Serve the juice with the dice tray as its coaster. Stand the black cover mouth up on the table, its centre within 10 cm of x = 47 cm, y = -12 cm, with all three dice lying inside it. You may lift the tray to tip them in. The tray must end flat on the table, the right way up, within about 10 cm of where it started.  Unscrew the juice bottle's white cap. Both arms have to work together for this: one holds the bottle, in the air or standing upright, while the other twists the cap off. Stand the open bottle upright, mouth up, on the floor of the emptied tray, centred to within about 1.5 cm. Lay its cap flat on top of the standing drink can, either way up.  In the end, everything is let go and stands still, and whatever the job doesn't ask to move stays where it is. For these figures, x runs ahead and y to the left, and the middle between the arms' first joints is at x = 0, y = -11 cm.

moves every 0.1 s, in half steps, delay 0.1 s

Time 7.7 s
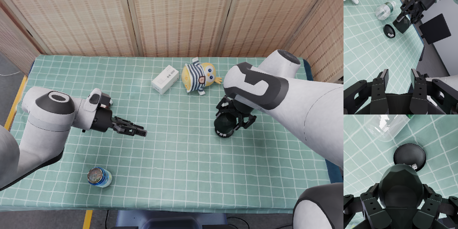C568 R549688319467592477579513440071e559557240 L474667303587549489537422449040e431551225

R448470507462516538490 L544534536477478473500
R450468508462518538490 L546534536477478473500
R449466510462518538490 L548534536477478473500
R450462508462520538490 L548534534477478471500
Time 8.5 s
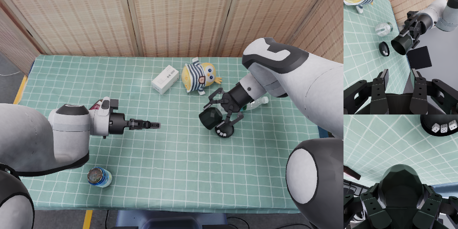C568 R533681321429559462558519421071e566567254 L486675311597524505525407472040e433559241

R452454506458518536490 L546520532477476471500
R452454506458516536490 L548516532477476471500
R452454504458516536490 L548512532477476471500
R468462500469510527490 L535508524483484477500
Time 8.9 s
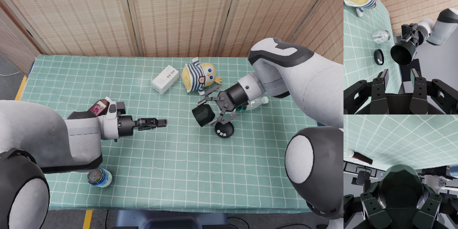C568 R525676323414533462544514412071e569574259 L494677315598512516514402485040e434563247

R470464501471508525490 L531506520485484479500
R472462499471508523490 L527504521485484479500
R472458499471508521490 L527502521485484479500
R480464497477504515490 L521504515489488483500
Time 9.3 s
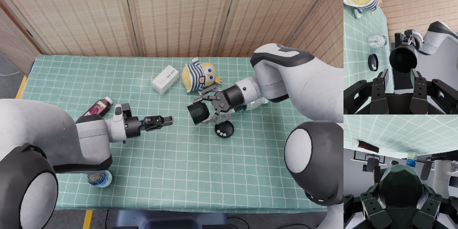C568 R521674324408520465538511408071e572577262 L498677317597506522508401491040e435565249

R484468495479502513490 L517504511491488486500
R484468495479500513490 L515504511491488486500
R484466495479502513490 L515504511491488486500
R482468495479502513490 L518504509489488485500
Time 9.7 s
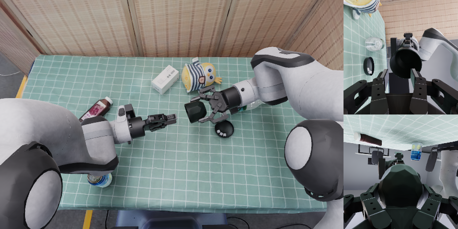C568 R518672325406509468533507406071e573579264 L501677319596502527503400495040e436567251

R482468495479502513490 L518506507489488485500
R484470493481500513490 L514506505491490486500
R490474490484498509490 L508506500493492488500
R495476488488496505490 L502506500494494492500
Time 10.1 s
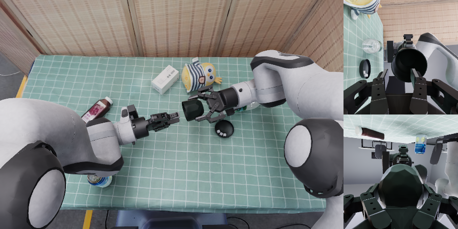C568 R516670325405503470530504405071e573581264 L504676320596499530500400497040e436567252

R499478488490496502490 L500506500494496494500
R500476490490494502490 L498504500494496494500
R498476490490494502490 L498504500494496494500
R498476490490494502490 L498504500496496494500
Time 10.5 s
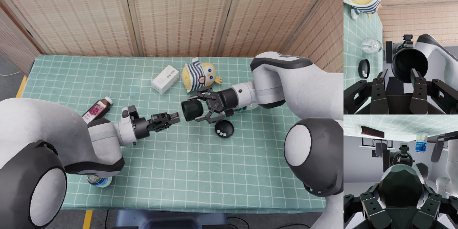C568 R515670325404501470530503405071e574582265 L504677320595498530498400499040e436568252

R498480492492496500490 L500504498
R500486494
R502490496
R502494496
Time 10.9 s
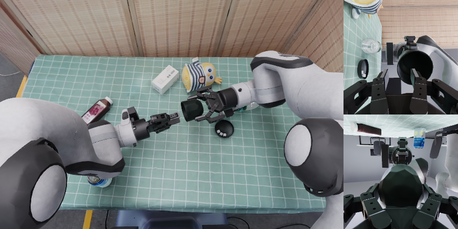C568 R515668324405498469531500405071e574581265 L504677320595496532496400501040e436569253

R502496496
R502498496
R500502494
R500504494
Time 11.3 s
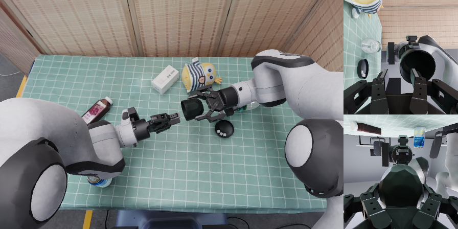C568 R515667325405499469531499405071e574581264 L504677320595496532496400501040e436569253

R500504494
R500504494
R500504494
R500504494
R500504494
R500502496
hold
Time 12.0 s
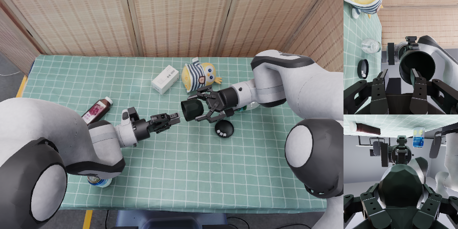C568 R515667324405499468532499405071e574581264 L504677320595496532496400500040e436569253

hold
hold
hold
hold
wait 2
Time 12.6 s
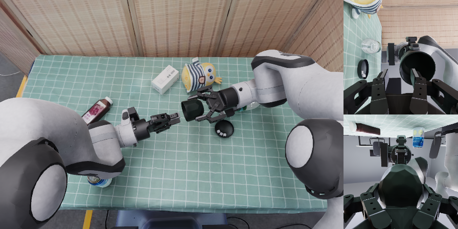C568 R515667324405499469531499405071e574580264 L504677320595496532496400500040e436569253

R500504500
L516498505
L532498510
L547498514
L559502517500502500500
L555508515
L547514514
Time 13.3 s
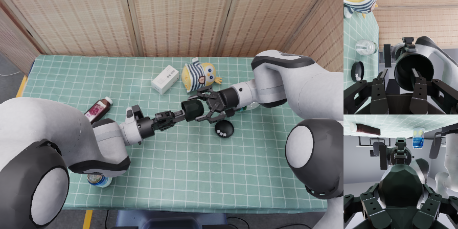C568 R515667324405499469531499405071e574580264 L510674322595494532494400498040e437569253

L533520512
L523522511
L516524509496500502460
L512526507496500502460
